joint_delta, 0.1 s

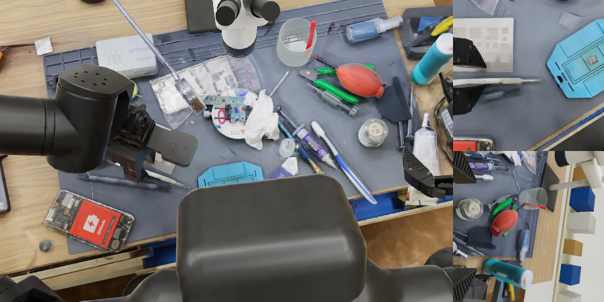R joints 68 -10 -48 -159 -33 35 28, 269 -340 153, 78 22 -58, 30 -95 3, 108. L joints 71 137 48 -132 28 49 -40, 309 154 26, 1 0 -100, -87 49 -1, 22. Camera 24 32 1050, 28 -3 -96, -12 -99 0

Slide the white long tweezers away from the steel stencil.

L501500501490503512505497
